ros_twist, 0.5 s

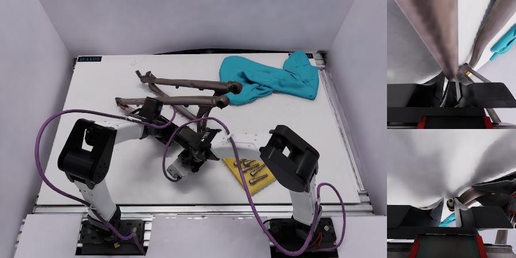R 284 20 26, 32 20 -93, 61 70 36, 29. L 335 89 28, 34 -44 -83, 66 -52 54, 28. Camera -176 24 953, 51 1 -86, 0 -100 -2

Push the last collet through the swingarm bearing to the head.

right_twist: {linear: {x: -0.020, y: 0.008, z: 0.017}, angular: {x: 0.00, y: -0.01, z: -0.01}}
right_gripper: {position: 0.028}
left_twist: {linear: {x: 0.000, y: 0.000, z: 0.000}, angular: {x: 0.00, y: 0.00, z: 0.00}}
left_gripper: {position: 0.000}
